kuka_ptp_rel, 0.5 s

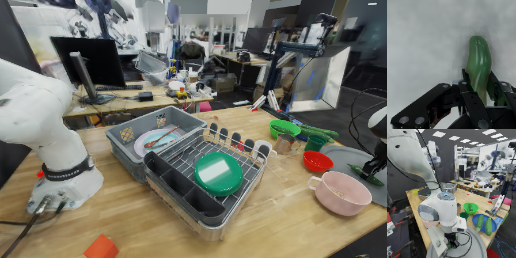R joints -17 32 -10 -138 26 169 -54, 397 -249 19, 0 -1 -100, -4 100 -1, 26. Camera 193 573 520, 80 -25 -55, -28 -96 2

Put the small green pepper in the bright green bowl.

PTP_REL {A1 5.69, A2 -8.74, A3 -5.96, A4 -3.00, A5 -5.36, A6 -5.08, A7 0.67}
GRIP(25.9)
